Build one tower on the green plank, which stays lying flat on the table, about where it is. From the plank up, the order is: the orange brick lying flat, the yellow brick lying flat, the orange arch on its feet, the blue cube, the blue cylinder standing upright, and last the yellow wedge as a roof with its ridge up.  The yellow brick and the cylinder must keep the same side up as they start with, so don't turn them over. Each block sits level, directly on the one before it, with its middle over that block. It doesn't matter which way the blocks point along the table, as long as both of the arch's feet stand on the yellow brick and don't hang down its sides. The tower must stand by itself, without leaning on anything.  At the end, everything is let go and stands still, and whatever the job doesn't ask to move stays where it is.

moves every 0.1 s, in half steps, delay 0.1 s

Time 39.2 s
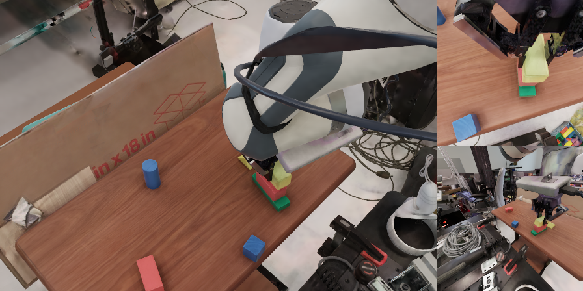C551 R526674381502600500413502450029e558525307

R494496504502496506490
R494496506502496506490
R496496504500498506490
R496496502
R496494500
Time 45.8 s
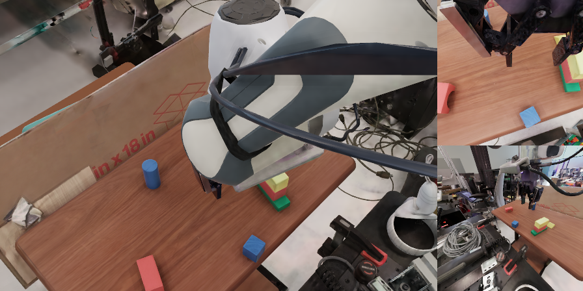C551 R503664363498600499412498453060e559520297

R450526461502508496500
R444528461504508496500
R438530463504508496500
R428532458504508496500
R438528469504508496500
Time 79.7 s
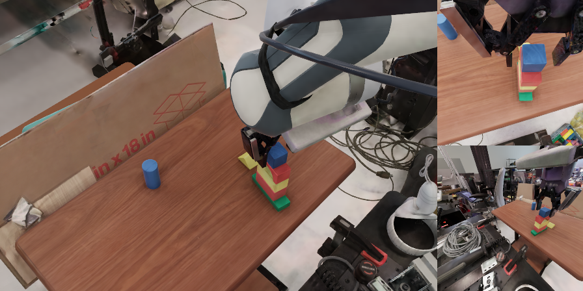C551 R525662381500600500414500449060e566518301

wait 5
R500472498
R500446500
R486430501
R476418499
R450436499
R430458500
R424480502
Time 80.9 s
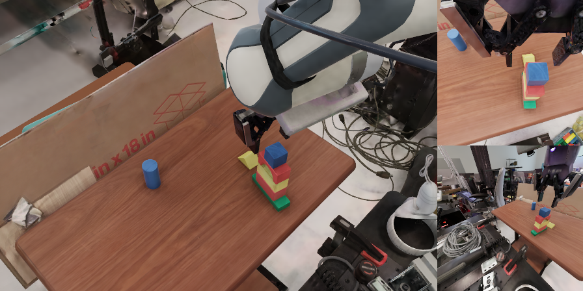C551 R517652382497600501414498449060e567517300

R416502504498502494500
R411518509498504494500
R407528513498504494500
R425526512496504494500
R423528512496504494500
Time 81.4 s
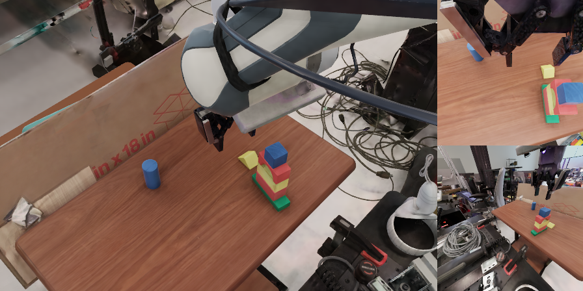C551 R503653382498600501414499448060e561521301

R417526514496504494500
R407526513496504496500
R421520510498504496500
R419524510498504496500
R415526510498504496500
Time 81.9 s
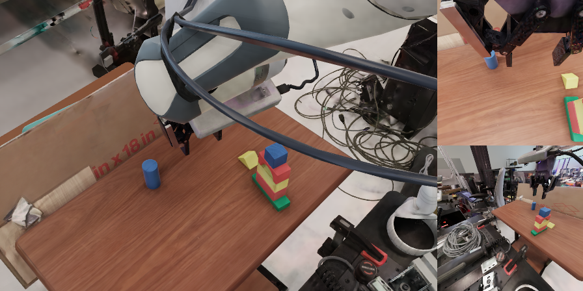C551 R490658384498600501414499448060e552527305

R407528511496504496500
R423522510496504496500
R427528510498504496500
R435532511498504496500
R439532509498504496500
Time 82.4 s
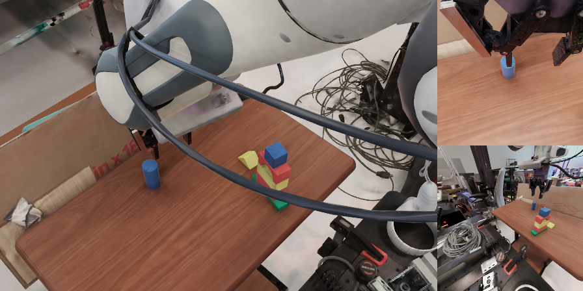C551 R476663386498600501414499448060e544535308

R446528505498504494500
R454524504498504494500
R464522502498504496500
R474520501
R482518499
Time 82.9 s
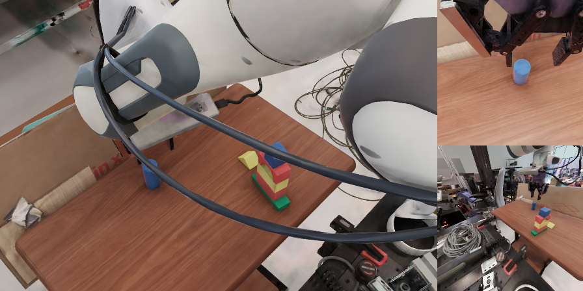C551 R469668387498600501414499449060e539541310

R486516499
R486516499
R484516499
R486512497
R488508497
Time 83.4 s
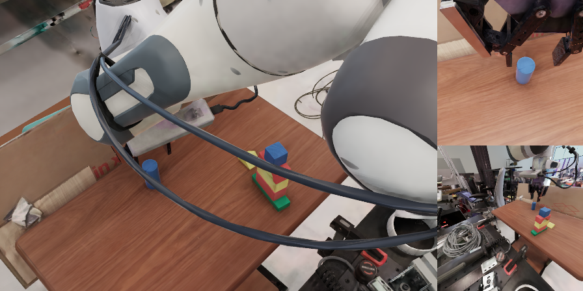C551 R468672387499600501414499449060e537544310

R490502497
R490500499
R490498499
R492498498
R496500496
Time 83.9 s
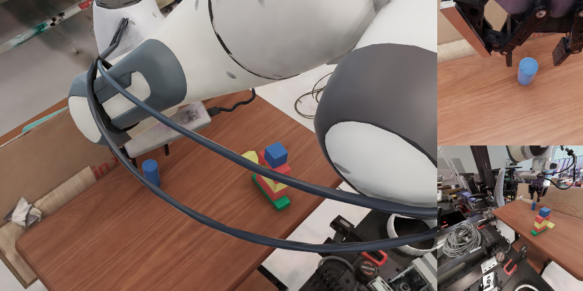C551 R467672387499600501414499450060e537545311

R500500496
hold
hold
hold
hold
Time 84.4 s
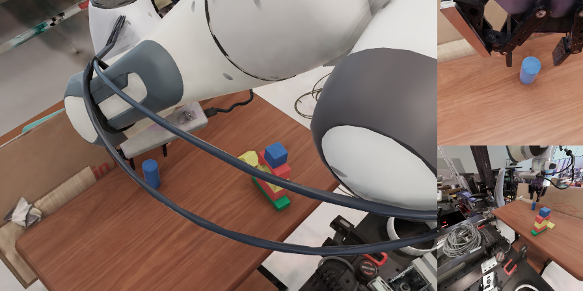C551 R467672387500600500413500450060e536545311

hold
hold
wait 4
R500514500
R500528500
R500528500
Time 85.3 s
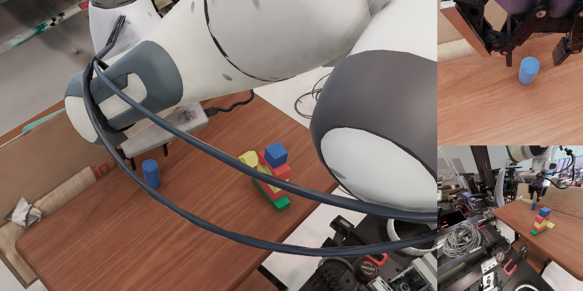C551 R468673386500600500413500450060e536546311

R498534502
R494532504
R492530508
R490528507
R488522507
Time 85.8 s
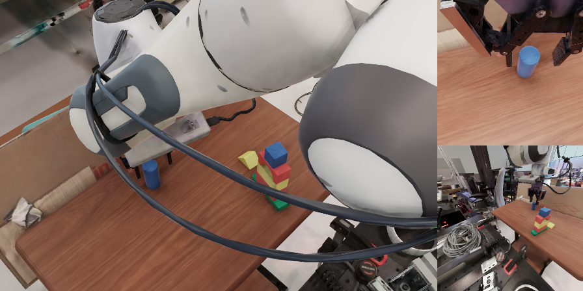C551 R469678386502600499413501451060e535548311

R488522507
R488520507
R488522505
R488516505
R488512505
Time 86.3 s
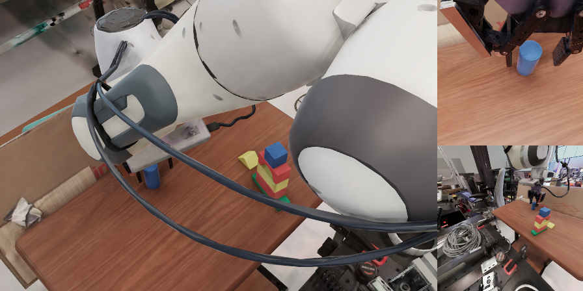C551 R469682386502600500413502451060e534550312

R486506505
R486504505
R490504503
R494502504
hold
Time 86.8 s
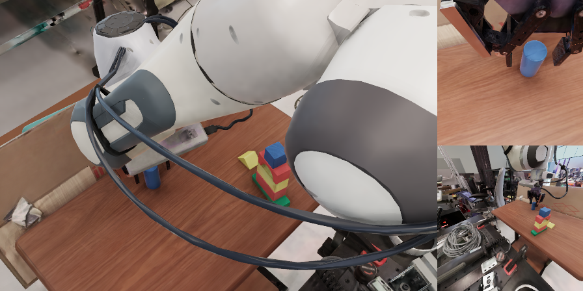C551 R467682386500600501413501450060e533551312

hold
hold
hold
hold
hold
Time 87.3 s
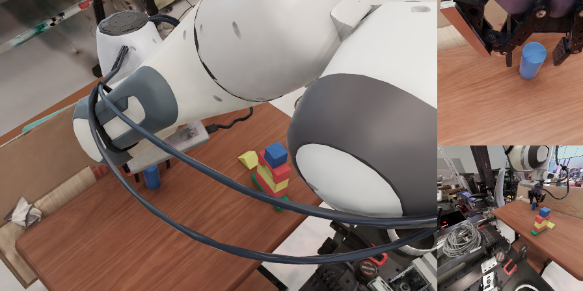C551 R467682387500600500413500450060e534551313

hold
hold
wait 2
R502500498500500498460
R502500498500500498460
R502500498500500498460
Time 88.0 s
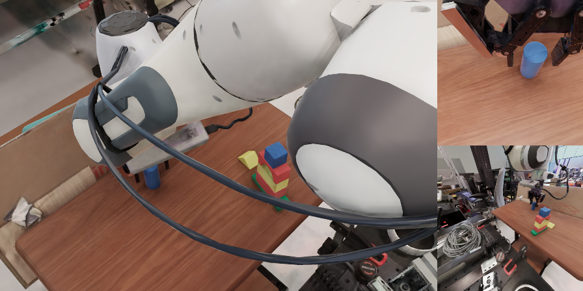C551 R467682387499600500413500450042e534551313

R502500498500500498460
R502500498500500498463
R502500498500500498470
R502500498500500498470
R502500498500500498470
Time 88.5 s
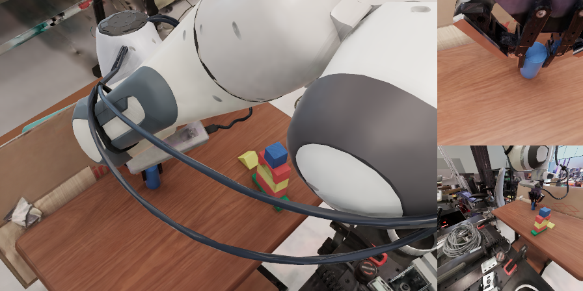C551 R467682386500600500414500450030e534551313

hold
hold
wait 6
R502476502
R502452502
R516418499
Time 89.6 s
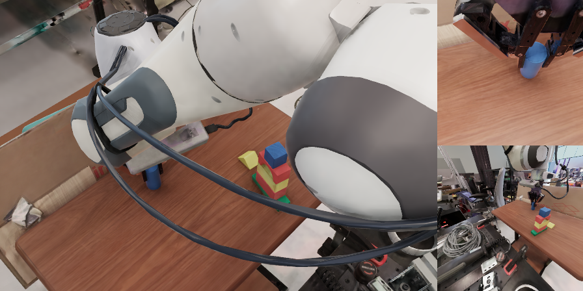C551 R467682387501600500414501450030e534549312

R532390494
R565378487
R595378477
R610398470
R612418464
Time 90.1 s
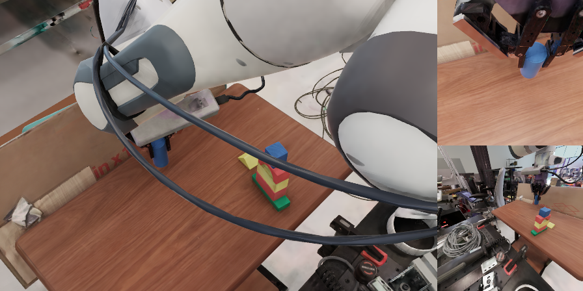C551 R476664390501600502413502451030e541539309

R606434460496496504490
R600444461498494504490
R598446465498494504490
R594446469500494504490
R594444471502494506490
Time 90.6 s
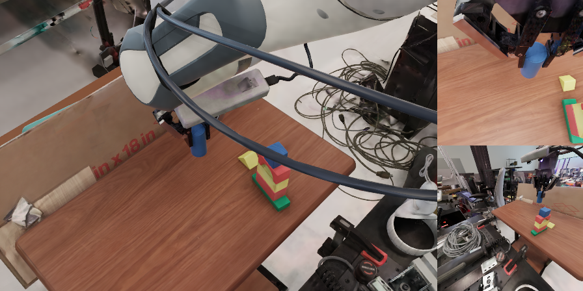C551 R494655386503600499412502452030e552527304

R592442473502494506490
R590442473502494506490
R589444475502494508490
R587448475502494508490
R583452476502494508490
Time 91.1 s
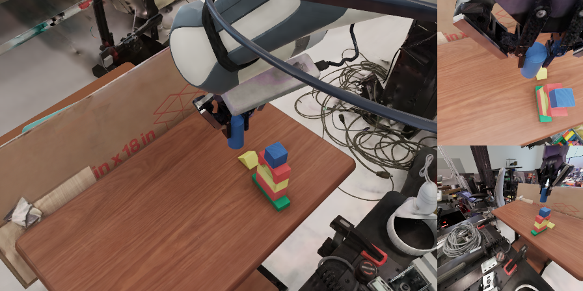C551 R510647384503600499412502452030e563519300

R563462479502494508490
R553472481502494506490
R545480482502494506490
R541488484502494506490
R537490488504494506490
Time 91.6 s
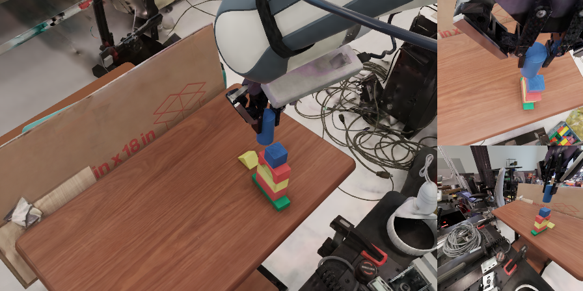C551 R521643382503600498412501452030e572515297

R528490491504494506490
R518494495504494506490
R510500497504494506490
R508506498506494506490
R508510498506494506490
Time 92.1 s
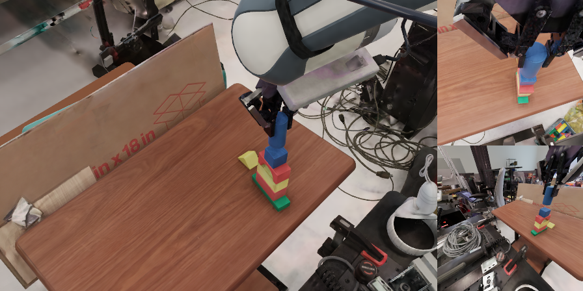C551 R524644381503600498412501452030e574514296

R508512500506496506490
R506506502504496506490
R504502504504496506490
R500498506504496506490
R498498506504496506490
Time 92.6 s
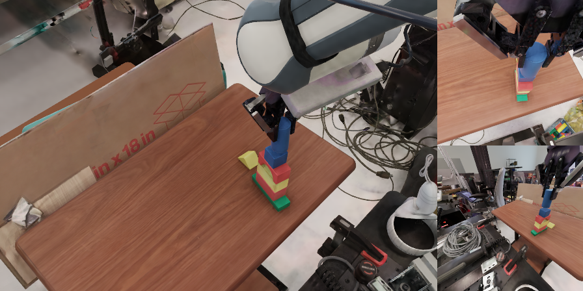C551 R525645380503600498412501452030e574514296

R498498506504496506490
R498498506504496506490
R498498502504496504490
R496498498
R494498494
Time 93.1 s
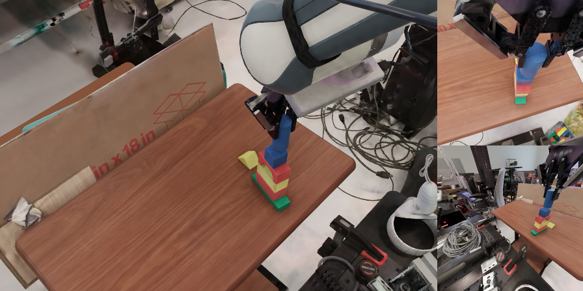C551 R526646382501600500413501450030e575514296

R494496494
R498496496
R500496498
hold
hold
